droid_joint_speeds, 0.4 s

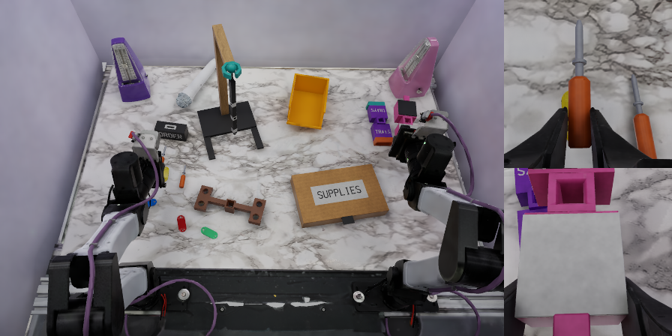R joints -11 80 28 37 -1 -1, 392 -374 117, 95 -16 -27, -16 -99 0, 50. L joints 4 62 18 21 11 3, 323 299 87, 90 -12 -41, -13 -99 2, 13. Camera -175 60 936, 50 -1 -87, 0 -100 1

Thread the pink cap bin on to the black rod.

[0.48, -0.18, -0.07, -0.10, 0.25, 0.07, 0.54, -0.24, 0.18, 0.08, 0.44, 0.11, -0.03, 1.00]
